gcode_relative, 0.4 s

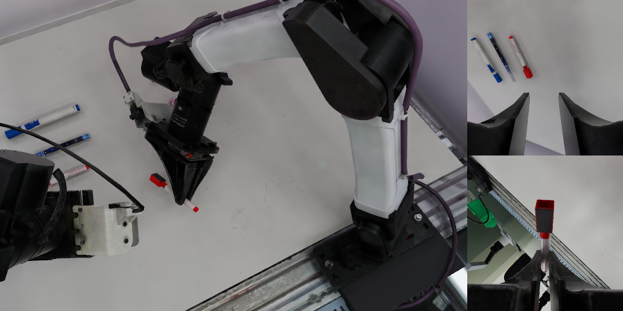R 197 -55 86, -38 60 -71, 14 -72 -68, 8. L 224 127 126, 40 -33 -85, -79 34 -51, 34. Camera -110 6 718, 45 -23 -86, -46 -89 0

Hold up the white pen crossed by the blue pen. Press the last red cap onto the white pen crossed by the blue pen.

T1 G91 G1 X17.9 Y-19.8 Z1.6 A-8.3 B1.5 C-13.2 S0.0
T2 G91 G1 X0.5 Y44.8 Z2.8 A1.6 B6.0 C15.2 S34.0
